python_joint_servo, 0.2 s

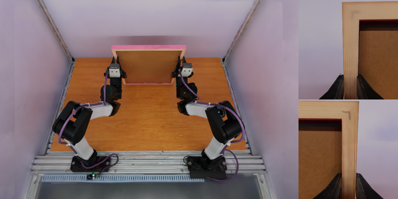R joints 27 97 45 81 23 -12, 435 -158 344, 90 1 43, 1 -100 0, 15. L joints -27 97 44 82 -25 13, 429 163 346, 90 1 44, 1 -100 -1, 15. Camera -163 4 967, 51 -1 -86, 0 -100 1
right.servo_j([0.472, 1.701, 0.788, 1.414, 0.410, -0.212])
right.gripper.move(0.015)
left.servo_j([-0.479, 1.687, 0.766, 1.432, -0.435, 0.235])
left.gripper.move(0.015)

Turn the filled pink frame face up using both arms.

right.servo_j([0.492, 1.656, 0.733, 1.374, 0.439, -0.219])
right.gripper.move(0.000)
left.servo_j([-0.496, 1.649, 0.708, 1.400, -0.456, 0.218])
left.gripper.move(0.000)
